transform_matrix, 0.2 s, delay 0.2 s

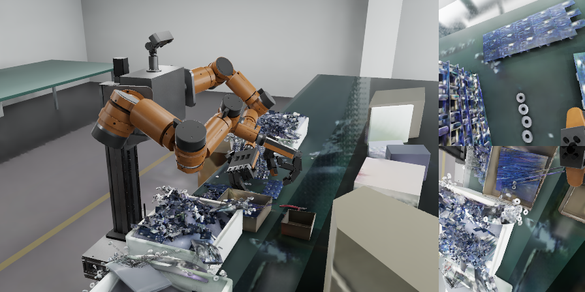R 582 -220 232, -22 -8 -97, -88 44 17, 39, tips -95 -77 146, -95 -114 151, -72 -132 148, -38 -90 41, -19 -109 34. L 344 53 31, 15 22 -96, 55 -83 -10, 52, tips -96 73 150, -104 126 151, -80 145 151, -36 90 44, -18 109 35. Camera 855 -1678 901, -32 88 -34, 94 34 0
right matrix: -0.417 -0.881 -0.225 0.582 -0.893 0.443 -0.079 -0.220 0.170 0.168 -0.971 0.232; gripper: 0.039; thumb: -0.095 -0.077 0.146; index: -0.095 -0.114 0.151; middle: -0.072 -0.132 0.148; ring: -0.038 -0.090 0.041; little: -0.019 -0.109 0.034
left matrix: 0.822 0.549 0.148 0.344 0.515 -0.829 0.218 0.053 0.243 -0.103 -0.965 0.031; gripper: 0.052; thumb: -0.096 0.073 0.150; index: -0.104 0.126 0.151; middle: -0.080 0.145 0.151; ring: -0.036 0.090 0.044; little: -0.018 0.109 0.035

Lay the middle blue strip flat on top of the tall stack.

right matrix: -0.417 -0.881 -0.225 0.582 -0.893 0.443 -0.081 -0.220 0.171 0.167 -0.971 0.232; gripper: 0.037
left matrix: 0.823 0.548 0.149 0.318 0.513 -0.830 0.219 0.057 0.244 -0.104 -0.964 0.031; ring: -0.037 0.090 0.043
